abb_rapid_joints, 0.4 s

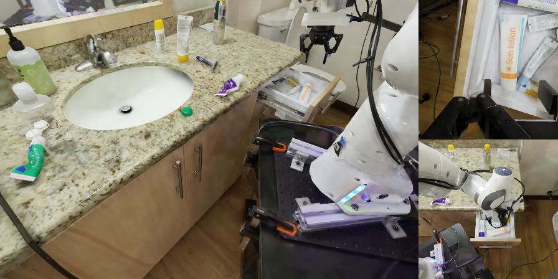R joints -48 13 -37 -135 -5 140 27, 492 2 33, -7 -19 -98, 34 92 -20, 55. Camera -341 296 368, 69 8 -72, 17 -98 5
MoveAbsJ [-48.4,13.2,-37.4,-134.7,-5.1,140.4,27.5], vmax, fine, tool0;
g_MoveTo 55.4;

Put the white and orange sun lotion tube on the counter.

MoveAbsJ [-51.4,21.4,-34.7,-131.7,0.6,144.5,23.1], vmax, fine, tool0;
g_MoveTo 55.5;
